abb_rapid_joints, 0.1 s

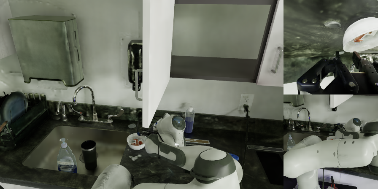R joints 78 -73 -106 -133 -74 160 -2, 589 -99 79, 61 42 -67, -39 90 21, 35. Camera -404 -139 835, 89 7 -45, 7 -100 0
MoveAbsJ [77.7,-73.5,-105.5,-133.3,-74.3,159.9,-2.0], vmax, fine, tool0;
g_MoveTo 34.9;

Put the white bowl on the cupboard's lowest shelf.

MoveAbsJ [81.8,-74.2,-109.9,-131.0,-79.1,162.9,1.2], vmax, fine, tool0;
g_MoveTo 34.6;
